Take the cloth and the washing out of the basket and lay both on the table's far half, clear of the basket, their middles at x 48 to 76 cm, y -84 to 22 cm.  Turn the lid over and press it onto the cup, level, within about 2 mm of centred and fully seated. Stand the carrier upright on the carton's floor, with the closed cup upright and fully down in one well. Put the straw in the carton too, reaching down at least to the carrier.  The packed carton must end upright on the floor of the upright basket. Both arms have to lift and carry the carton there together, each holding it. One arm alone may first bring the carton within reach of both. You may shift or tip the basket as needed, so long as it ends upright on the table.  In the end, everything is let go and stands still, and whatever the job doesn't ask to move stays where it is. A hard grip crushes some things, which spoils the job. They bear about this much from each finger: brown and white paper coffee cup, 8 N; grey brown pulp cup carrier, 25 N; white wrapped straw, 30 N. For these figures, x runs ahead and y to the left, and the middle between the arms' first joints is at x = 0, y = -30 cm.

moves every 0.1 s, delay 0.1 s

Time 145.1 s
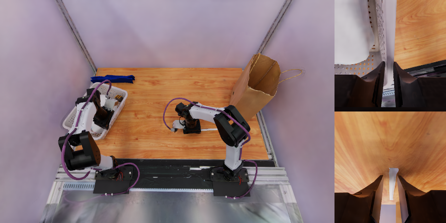C559 R546737356516599501493501600028 L415712353506599515593500464015

R497511502501501503493 L500503499
R497511502500501503493 L500503499
R497511502500501503486 L500503499
R497511501499501503487 L500503499
R496511501499501503488 L500503499
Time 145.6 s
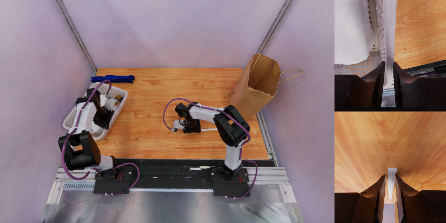C559 R547737357517599502493499600020 L415712353506599515593500464015

R495511500499501504492 L500503499
R495511499499502504494 L500503499
R496511499499502504494 L500503499
R496511499498502504495 L500503499
R496511499498502504493 L500503499
R496511499498502504493 L500503499
R495511499498501504493 L500503499
R495511499499501504493 L500503499
R495511499499501504493 L500503499
R495511499498502504493 L500503499
R496511499498502504493 L500503499
R496511499499502504493 L500503499
R495511499499502504493 L500503499
R489497498498501504493 L500503499
R484483498498502504493 L500503499
R483479498499502504493 L500503499
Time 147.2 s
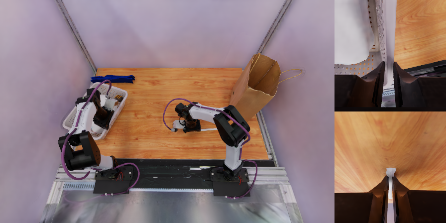C559 R547737357518598503493499600008 L415712353506599515593500464015

R479467501500503506493 L500500499
R481459501501505508493 L500497499
R485461501501506508493 L500497499
R487455502503509512493 L500494499
R490450503504511516493 L500491499
